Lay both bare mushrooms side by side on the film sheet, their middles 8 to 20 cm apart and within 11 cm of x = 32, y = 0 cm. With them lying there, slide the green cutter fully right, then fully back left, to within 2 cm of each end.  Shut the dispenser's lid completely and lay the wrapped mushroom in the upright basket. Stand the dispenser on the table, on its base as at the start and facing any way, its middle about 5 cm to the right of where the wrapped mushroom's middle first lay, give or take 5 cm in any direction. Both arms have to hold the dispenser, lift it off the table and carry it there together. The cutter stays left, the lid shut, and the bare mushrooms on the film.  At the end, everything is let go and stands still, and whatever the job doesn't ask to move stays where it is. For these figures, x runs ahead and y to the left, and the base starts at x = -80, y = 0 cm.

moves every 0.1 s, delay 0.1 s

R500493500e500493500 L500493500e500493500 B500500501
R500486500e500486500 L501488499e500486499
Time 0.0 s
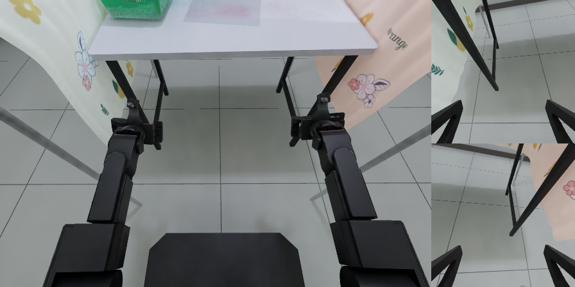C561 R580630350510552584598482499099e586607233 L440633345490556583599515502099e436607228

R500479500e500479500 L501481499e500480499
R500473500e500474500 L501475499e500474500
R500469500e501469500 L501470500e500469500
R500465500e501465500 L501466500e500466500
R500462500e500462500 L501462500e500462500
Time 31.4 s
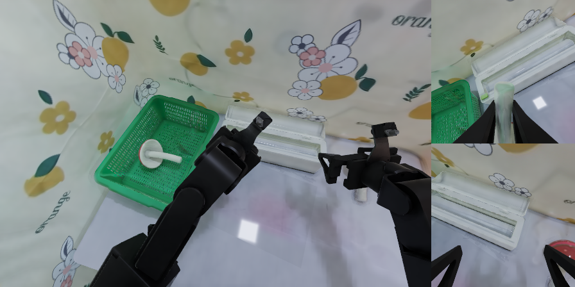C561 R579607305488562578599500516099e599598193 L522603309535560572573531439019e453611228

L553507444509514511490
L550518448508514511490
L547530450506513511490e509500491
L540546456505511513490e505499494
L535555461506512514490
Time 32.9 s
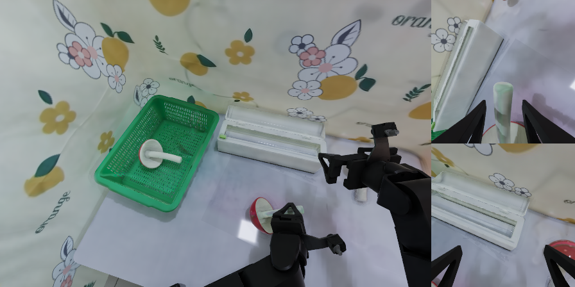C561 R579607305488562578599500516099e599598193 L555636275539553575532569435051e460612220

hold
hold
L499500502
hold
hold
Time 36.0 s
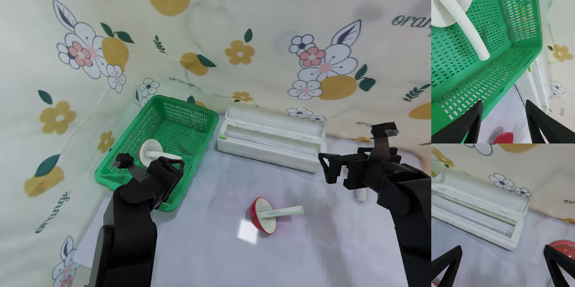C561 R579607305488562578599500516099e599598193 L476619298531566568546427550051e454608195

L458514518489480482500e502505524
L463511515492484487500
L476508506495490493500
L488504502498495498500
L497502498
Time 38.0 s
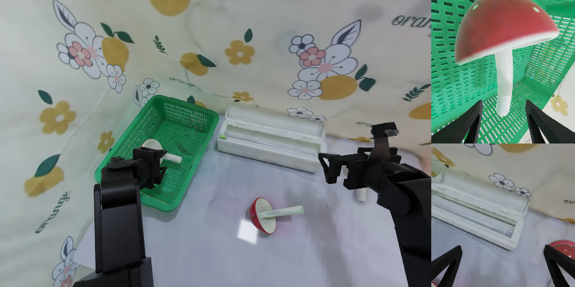C561 R579607305488562578599500516099e599598193 L463636313535569563508431572051e458611211

L506513514
L506507510500501501460
L504501505500501500460
L505497502501502500462e494499502
L504497502501502500481e494499502
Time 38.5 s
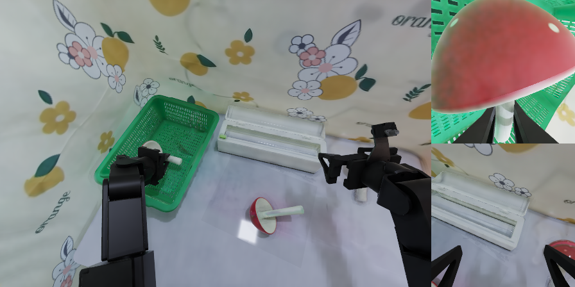C561 R579607305488562578599500516099e599598193 L464641317534570563509431572019e458611214

L503498501500502501482
L498499500500501502482
L499498501
L499498501
L500498501
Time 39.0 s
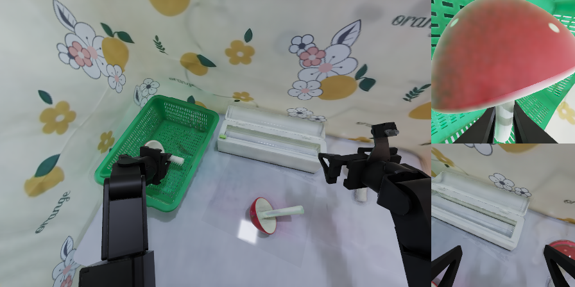C561 R579607305488562578599500516099e599598193 L465641317534570563510431572019e457611214

L500498501
L500498501
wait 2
L500480501
L500462500
L499437505504500501490
L500424507505500501490
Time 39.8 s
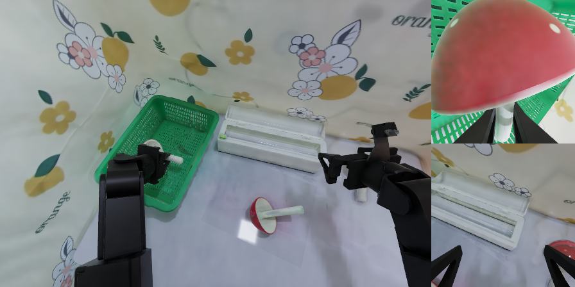C561 R579607305488562578599500516099e599598193 L465634315535573559509434575019e454611216

L517429497506509501490
L532442485506517501490
L547470469503524501490
L554487464503527500490
L558499459501529500490
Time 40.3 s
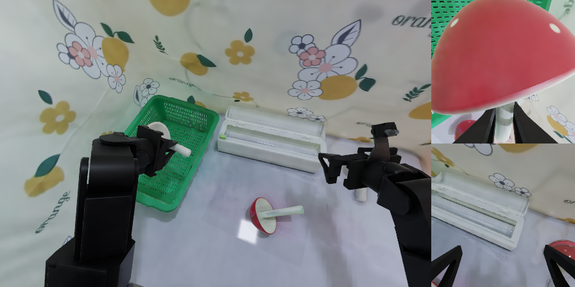C561 R579607305488562578599500516099e599598193 L478610309548570553527431567019e441609226

L558505455499530500490
L556512456499531500490e498499495
L554518458500532500490e502500497
L548538462497529500490
L542552466496527501490
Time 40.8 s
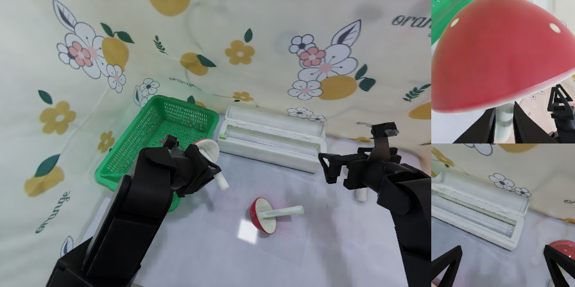C561 R579607305488562578599500516099e599598193 L507613291569569523557429540019e437608227

L526558474495522502490
L518556477495520503490
L507545486496511503490
L503533491496504502490
L501524497
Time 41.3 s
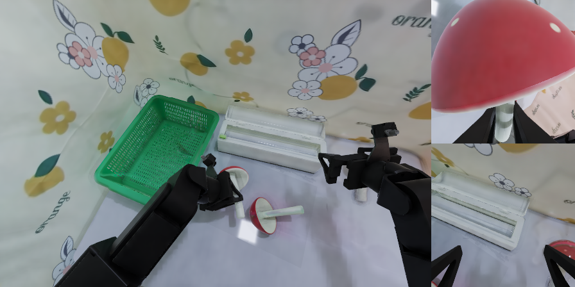C561 R579607305488562578599500516099e599598193 L519634282572570498569430520019e436608227

L501522497
L500515496497499500534
L500507495497499500534
L501502496498500499530
L502501497498500499509
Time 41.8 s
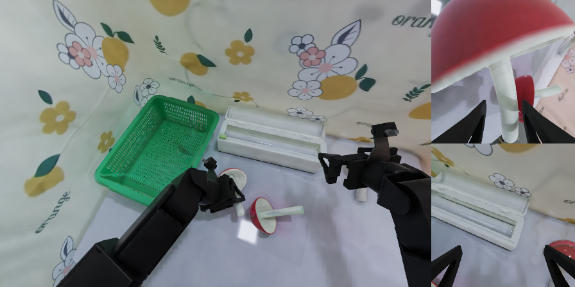C561 R579607305488562578599500516099e599598193 L519640282571570497570431520051e436608226

L501502497
L501501498
L501501498
L501501497
L501500498
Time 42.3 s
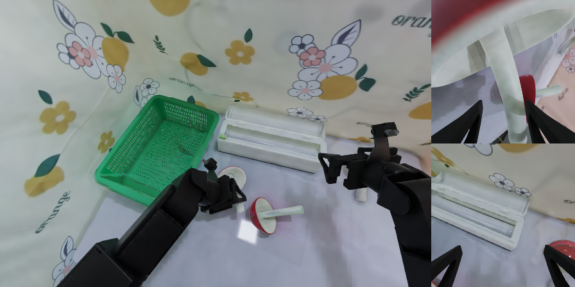C561 R579607305488562578599500516099e599598193 L519641281571570496570431520051e436608226

hold
L501498501
L501498501
L501498501
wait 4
R484504507500497500460 L491485501
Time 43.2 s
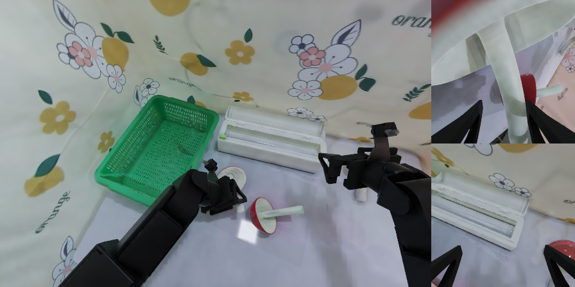C561 R579607305488562578599500516099e598598194 L519641281571570496569431521051e436608226

R468508513499495500460 L482470502
R447512522498492501460 L478457506505500500500
R436513529498491502460 L476457508507499502500
R431514530497490502460 L482462510519499508500
R432514529497490501467 L488466512531499513500
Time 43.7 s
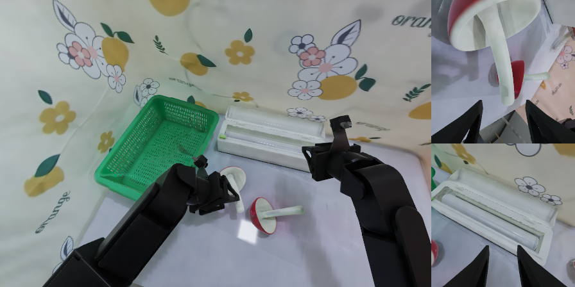C561 R560612312481564574597498526024e591604204 L511629281569573499571433522051e431606226

R432513529497490501487 L496468500532502513500
R432513529497490501500 L499469497531502513500
R432512529497490500500 L498472497530501514500
R431511528496490500500 L499476496530502514500
R431510528496490500500 L498480499530502514500
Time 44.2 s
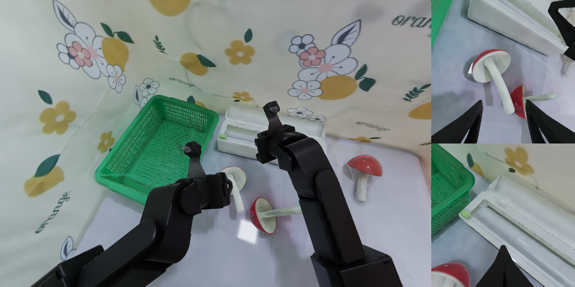C561 R529618324471568567591499541000e576610224 L507616286545576546588452493051e427605229

R431508529497490500500 L494485501529501514500
R452518520498493500500 L490496503528500515500
R472528511498496500500e498496520 L486506505527500516500
R491524501497499499500e509497510 L483518505525499518500
R498514499498498497500 L482520507525498518500e487494485
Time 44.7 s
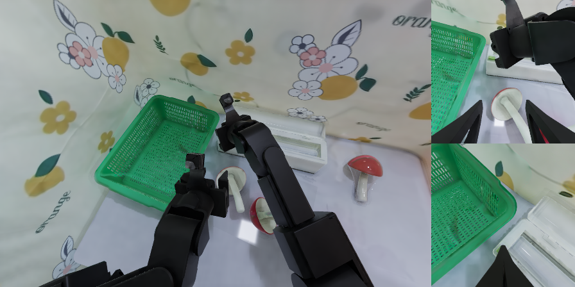C561 R507626333464570561587501550000e565610238 L502608292526547584596484479051e425604228

R499498503 L490518501513500511500e493497489
R497494504 L495516496500501506500
R497495503 L497504498
R498495503 L497499500
R498496503 L497499500
